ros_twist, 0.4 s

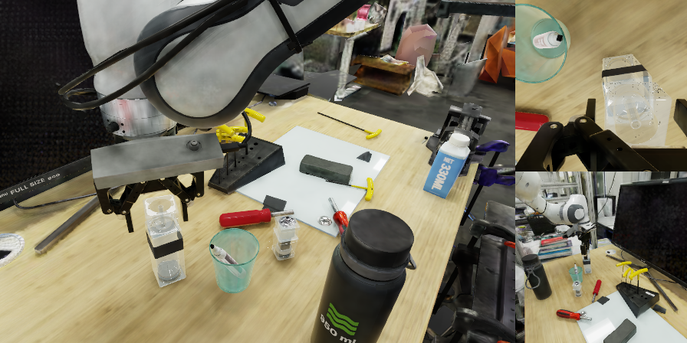R 637 343 117, 1 -1 -100, 58 82 0, 75. Camera 315 591 472, 44 -71 -55, -83 -56 6

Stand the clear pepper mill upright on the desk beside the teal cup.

twist: {linear: {x: 0.000, y: 0.001, z: 0.101}, angular: {x: 0.00, y: 0.00, z: -0.01}}
gripper: {position: 0.088}
